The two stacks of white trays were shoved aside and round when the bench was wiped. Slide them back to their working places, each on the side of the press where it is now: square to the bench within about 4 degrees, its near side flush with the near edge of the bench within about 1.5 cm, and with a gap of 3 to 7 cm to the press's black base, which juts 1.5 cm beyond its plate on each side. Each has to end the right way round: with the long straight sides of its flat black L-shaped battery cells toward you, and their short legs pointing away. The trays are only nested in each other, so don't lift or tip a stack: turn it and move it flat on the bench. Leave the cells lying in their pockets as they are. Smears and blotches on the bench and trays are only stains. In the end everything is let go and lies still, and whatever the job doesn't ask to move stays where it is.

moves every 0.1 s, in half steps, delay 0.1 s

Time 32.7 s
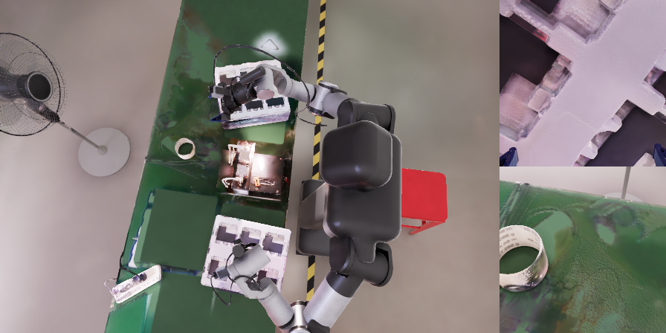C575 R460797388419557488486500599104e577775391 L500811237490599503455493589083e546758189

L508510497499494492500e491476489
L508510497499494492500e488466485
L505510491497492492500
L508512495497492492500
L506508497497494492500e487476495
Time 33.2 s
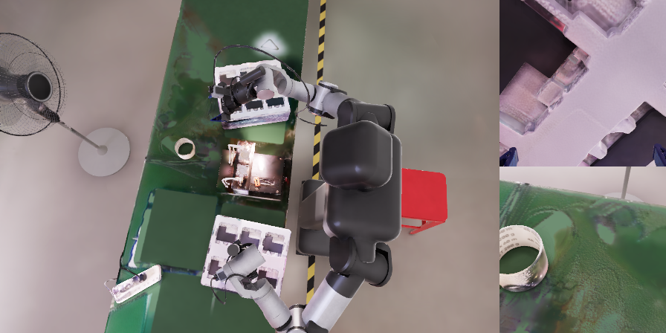C575 R460797388419557488486500599104e577775391 L502814236497600501449498586083e544754188

L504504500e491474493
L497502494
hold
hold
hold
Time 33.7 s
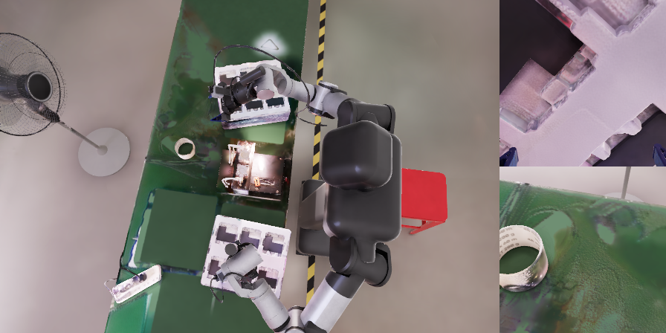C575 R460797388419557488486500599104e577775391 L503815236500600500447500585083e543751188

L500512504
L499524506
L503530508e498490496
L503528506e495480492
L502518500
L502514500
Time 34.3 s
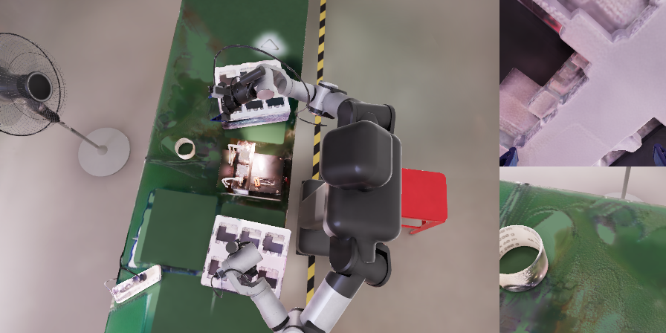C575 R460797388419557488486500599104e577775391 L503820238500600500447500585083e542750187

L500514500
L502516502e498488496
L502510502e495482494
L500506496
L500510500
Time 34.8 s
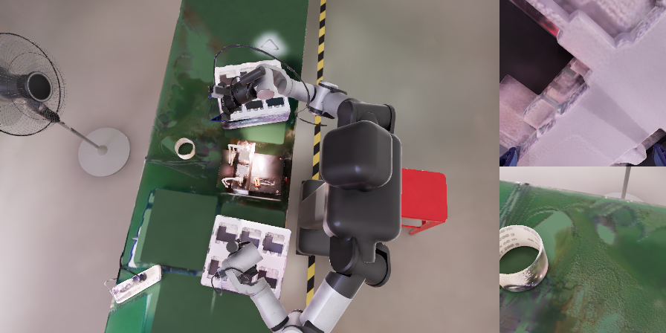C575 R460797388419557488486500599104e577775391 L503823238500600500447500585083e541749187

L500510500
L502508502
L502508502
L502506502500500500494e500492496
L502504500500500500494e498490496
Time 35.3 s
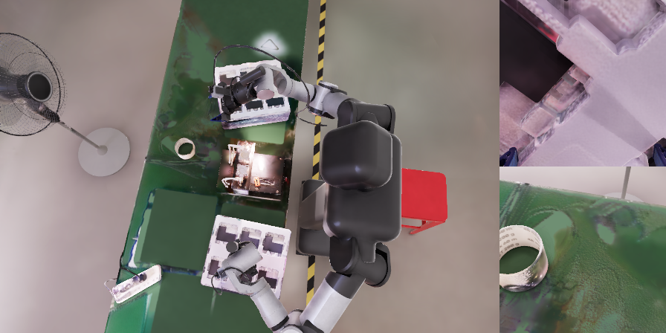C575 R460797388419557488486500599104e577775391 L503825238500600500447500585082e541749187

L500500498500500500488
L502500502500500500488
L500500500500500500488
L500500500500500500488
L500500500500500500494
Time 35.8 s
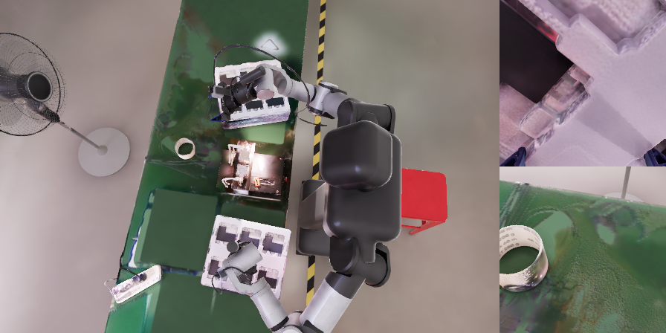C575 R460797388419557488486500599104e577775391 L503825238500600500447500585072e541748187

L500500500500500500494
L500500500500500500494
L500500500500500500504
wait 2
L498498500500498500500
L496498502500496500500
L492496503500492500500
L488496503500490500500
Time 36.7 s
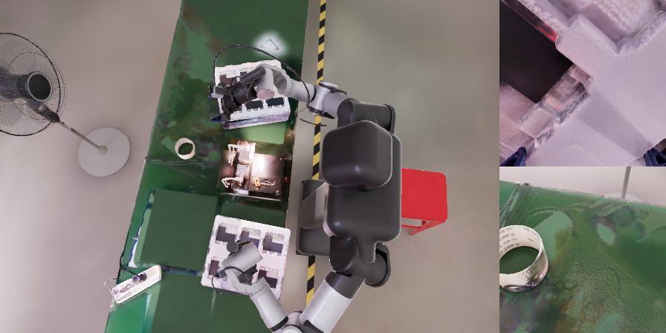C575 R460797388419557488486500599104e577775391 L503825238500600500446500584072e541748187

L482496504500486502500
L479498506500482502500
L477498506502482502500
L476498504502482502500e489494507
L476498504500482502500e487492507
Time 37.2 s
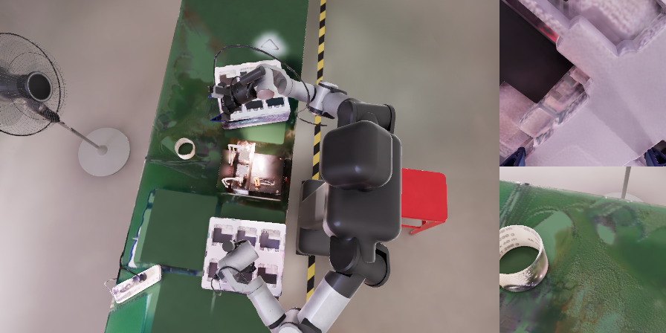C575 R460797388419557488486500599104e577775391 L500825239501600500437501578073e539749189

L478498504498484502500
L478498504500484502500
L478500504500484502500
L476500504500482502500
L476498504500482502500
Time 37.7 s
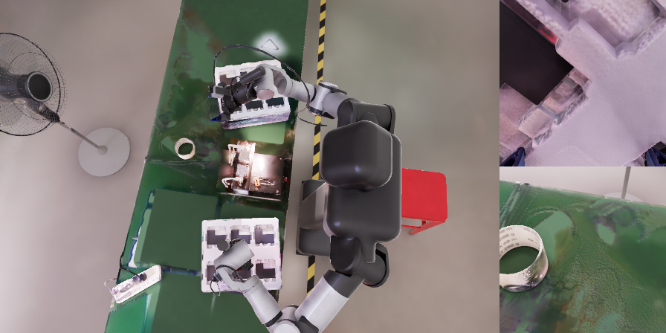C575 R460797388419557488486500599104e577775391 L495825240501600500426501567074e537748191

L476498504500480502504
L478498504500482502500
L478500504500482502500
L478500504500482502500
L478500504500482502500e487492509
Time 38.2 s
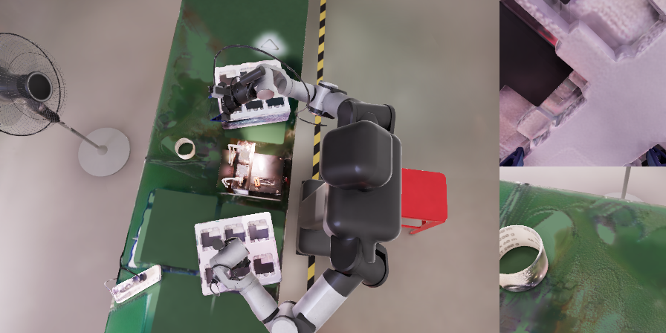C575 R460797388419557488486500599104e577775391 L491825241500600500417500556075e535749193

L478500504500482502500e487490509
L480500504500482500504
L484500504500480500500
L488502503500478500500
L490502503500478502500
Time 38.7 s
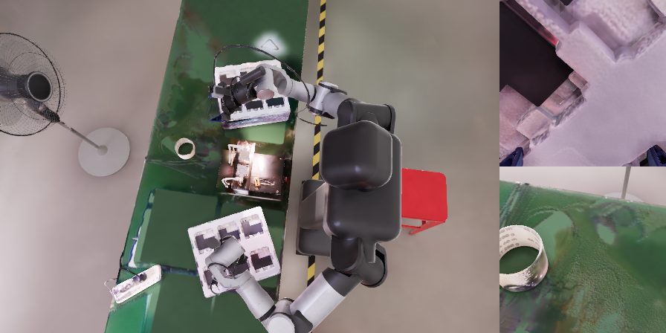C575 R460797388419557488486500599104e577775391 L488825243500600500409500542076e532749196

L494504501500478502500
L496504502500478500500
L498504504500476498500
L500504502500476498500
L502504500498476500504
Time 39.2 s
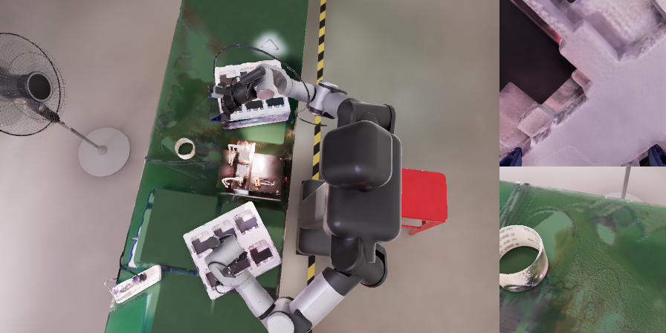C575 R460797388419557488486500599104e577775391 L486825244500600500403500525077e532750196

L504504500498478500500
L506504503500478498500
L508504503500478498500
L510504503500478498500e501494494
L512506503500478500500e503494494
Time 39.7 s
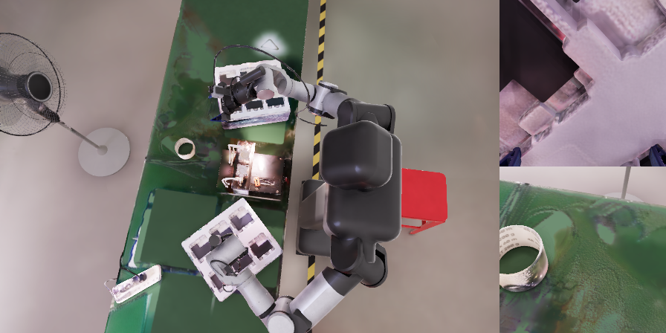C575 R460797388419557488486500599104e577775391 L487824245499600500400499508078e532751197

L512506501500480500504
L514504501500480498500
L516504500500478498500
L516504500500480498500
L516504502500480498500
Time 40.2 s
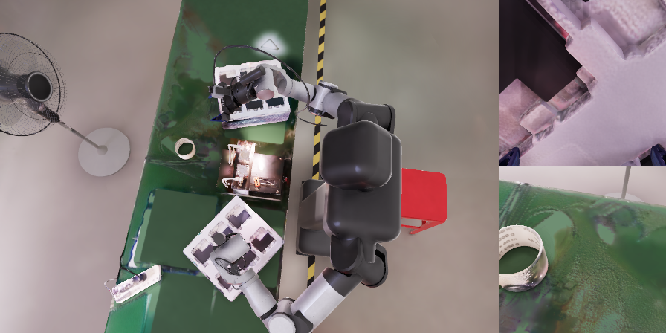C575 R460797388419557488486500599104e577775391 L489824246499600500401499488080e533750195

L516504502500480498500
L518506500500480498504
L520506500500480498500
L522504500500482498500
L524504499500484498500
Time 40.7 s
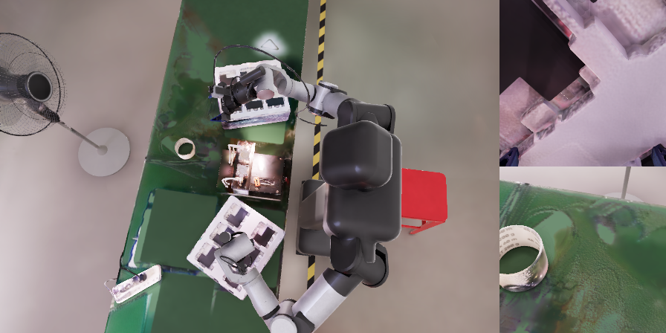C575 R460797388419557488486500599104e577775391 L492824247499600500404499473081e535751194

L524504499500484498500e505492491
L524504499500484498500e505492491
L524504499498486498500
L526504499498486498500
L526506501500486498500
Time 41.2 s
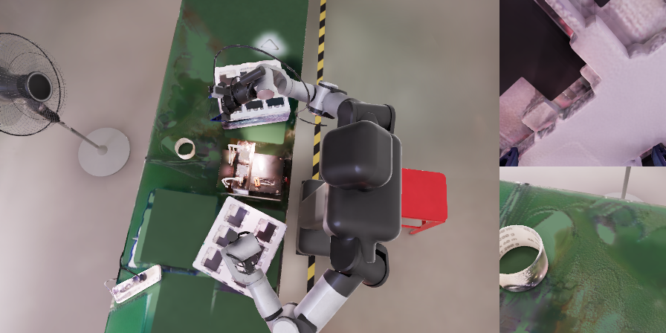C575 R460797388419557488486500599104e577775391 L496824247499600500409499459082e536750192

L526506499500486496500
L528506499500486496500
L530506499500486496500
L532506499500486496500
L532506499500486496500
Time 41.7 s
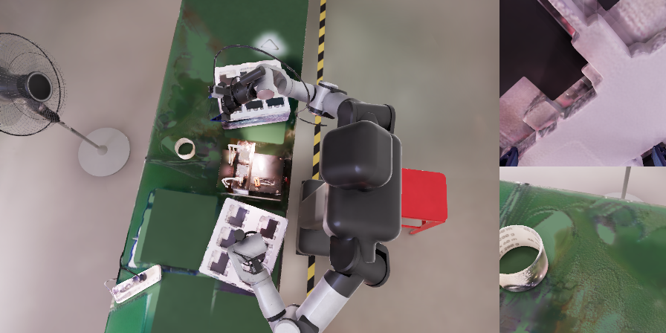C575 R460797388419557488486500599104e577775391 L501824248498600500415499448082e538751191

L530506499500488498500e507494491
L526506499500490498500e505492491
L524504499500494496500
L524504499500494496500
L524506499500492496500
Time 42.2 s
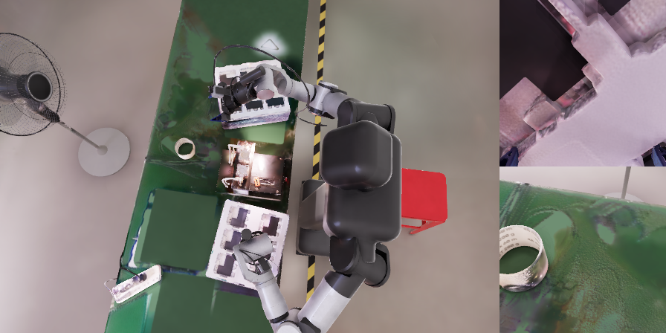C575 R460797388419557488486500599104e577775391 L505824248498600500420499440081e540750189

L520506498500494496500
L518506498
L518506498500496496500
L516506498
L514506497
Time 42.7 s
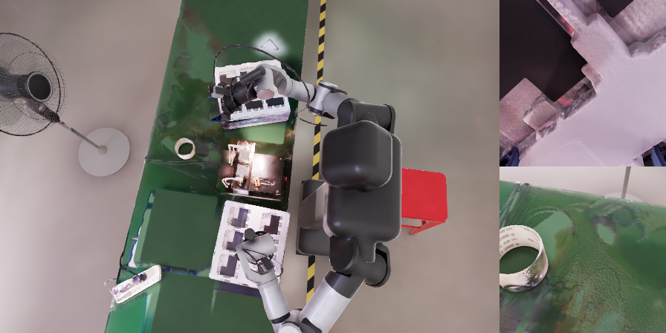C575 R460797388419557488486500599104e577775391 L507824249498600501422499437081e541750188

L514506497
L514506497
L514506497
L514506497
L514506497
L514506497
L512506497
L512506497
L514506497
L514506497
L512506497
L512506495498496496500
L509504493498494496500
L507504489500492496500
L503504486500492496500
L503504486498492498500
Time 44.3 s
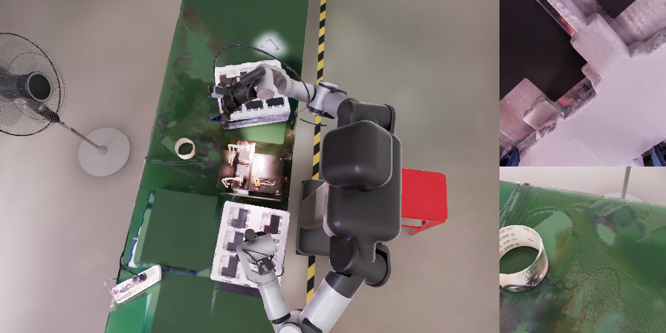C575 R460797388419557488486500599104e577775391 L508824248499600501424500435081e541750188

L503504488498492498500
L503504488498494498500
L503504490498494498500
L501504490
L501504490
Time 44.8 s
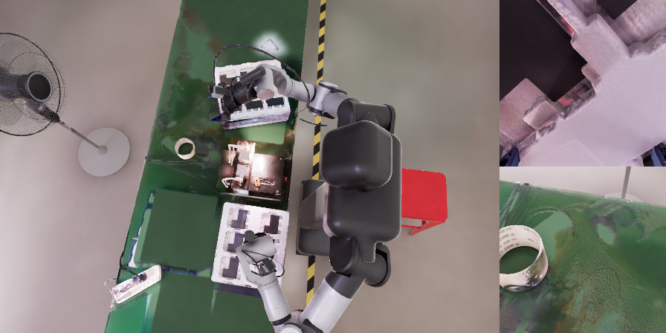C575 R460797388419557488486500599104e577775391 L508824248499600501425500433081e542750188

L501504490
L501504490
L501504490
L501504490
L501504490
L501504490
L501504490
L501504490
L501504490
L502502496498508498490
L500500500498520500490
L500500502498516500504
L500500504500504500507
L498500502500500500506
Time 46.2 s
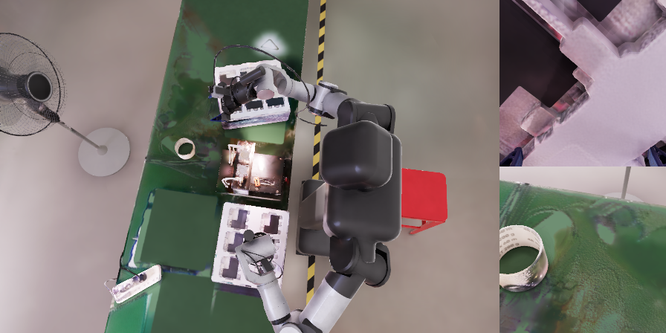C575 R460797388419557488486500599104e577775391 L508825247500600500420500439079e541749188

L496498502
L496498502
L496498502
L496486502
L498472502
L496446500500500502509
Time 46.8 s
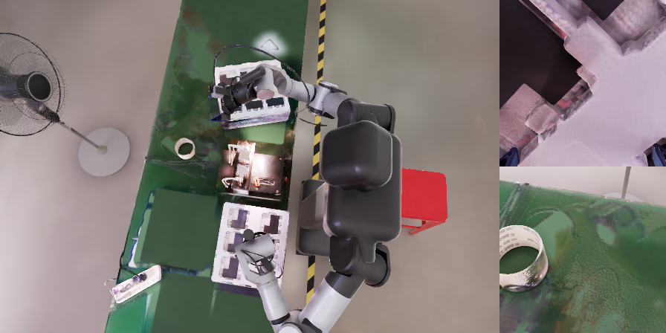C575 R460797388419557488486500599104e577775391 L509823248501600500420501439082e540749188

L496426498500500502509
L492418499500502502513
L494420501500502502509
L494436501500500504510e487446495
L494452501500500502506e489448495
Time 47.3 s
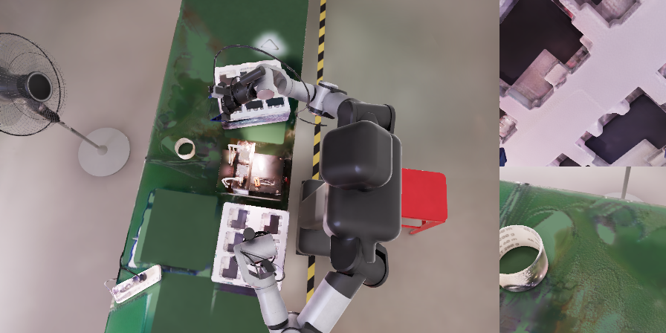C575 R460797388419557488486500599104e577775391 L508805248501600500420501440099e538741187

L498476498
L498494498
hold
hold
R509502507497504494500
R520504516493506487500
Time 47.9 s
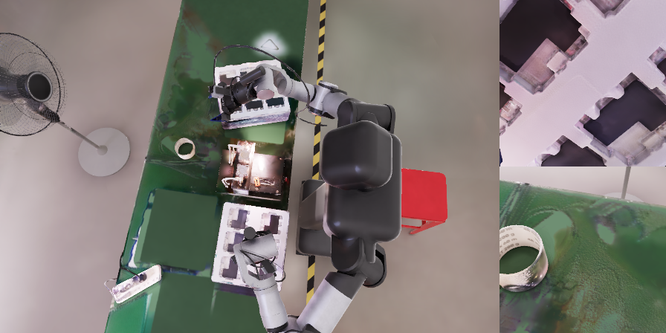C575 R461797388420558488486501599104e576774391 L508801248500600500420501440102e536735186

R531502529490510479500
R540504540487516473500
R542504540487518473495
R542504540489518473495
R542504540489518471493
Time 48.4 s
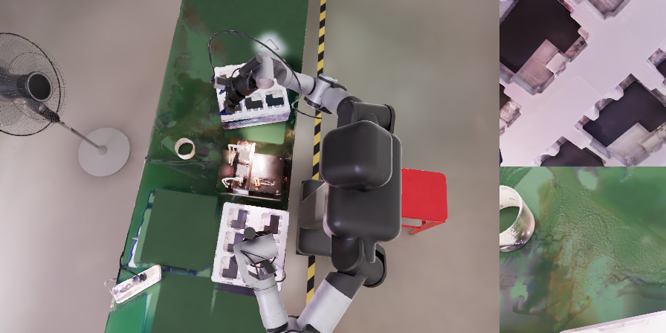C575 R471799396433573490500513599101e574769396 L508801248500600500420500440102e537735186

R542504540489518473500
R542504540491520473494
R544506540491522471500
R542506538491520473495
R544510538493520473500e495454529
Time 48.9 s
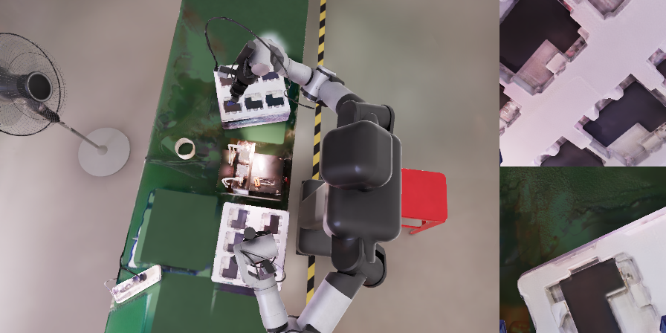C575 R483801406453588493523520595092e570762400 L508801248500600500420500440102e537735186

R544512538495522472494e497450530
R545514542497524472500
R544518538497524472494
R542518538497524472500e485460514
R524510522498514484500e496462517
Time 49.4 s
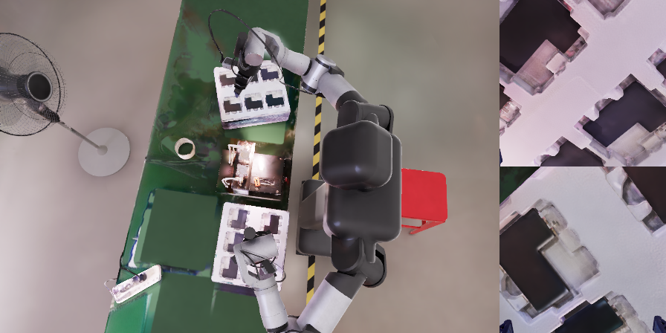C575 R494805415476597496547515587084e567753405 L508801248500600500420500440102e537735186

R523510524503512486500
R526516521500514482500
R526514521500514482500
R513506513501508490500e497474508
R509508509501506494500e501472512
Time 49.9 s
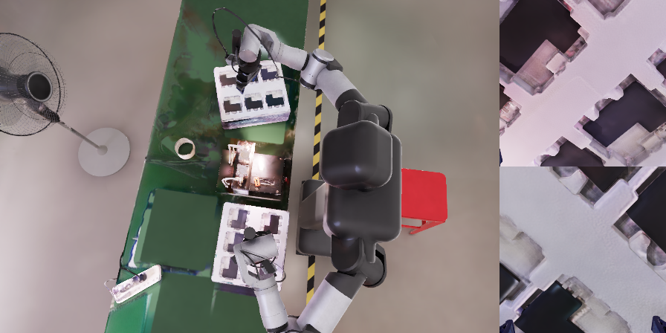C575 R500808420490599498558508581083e564747406 L508801248500600500420500440102e537735186

R516510516503508492500
R513510511501508492500
R509506509501508492500
R509508507501506492500
R511510507499506494500e494482503
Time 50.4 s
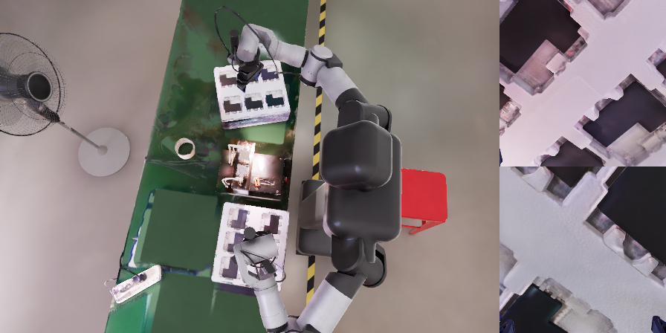C575 R503810424496600500564502577083e563743407 L508801248500600500420500440102e537735186

R511508507499506494500e496478504
R509504511503504494500
R500502502502524498500
R500500500500544500500
R500500500498568500500
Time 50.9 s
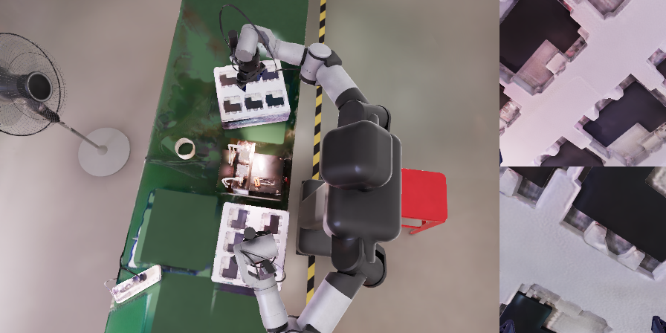C575 R505812425500600500575500566083e562741407 L508801248500600500420500440102e537735186

R502502500500590500500
R502502500500596500500e517492510
R500502500500594500500e519490512
R505500506502594498500
R502502500500594500500
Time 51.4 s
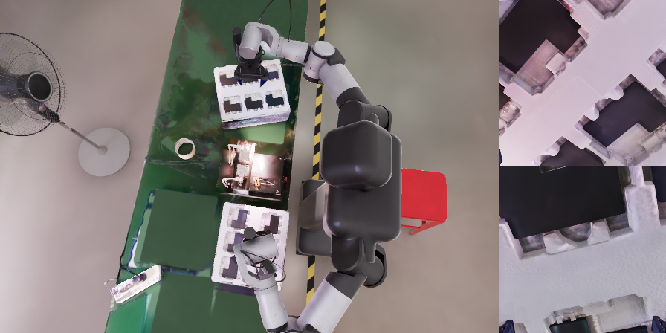C575 R505812425500600500599500486083e565741409 L508801248500600500420500440102e537735186

R500500502500574502500
R502500502500552500500
R500498502500526500500
hold
hold
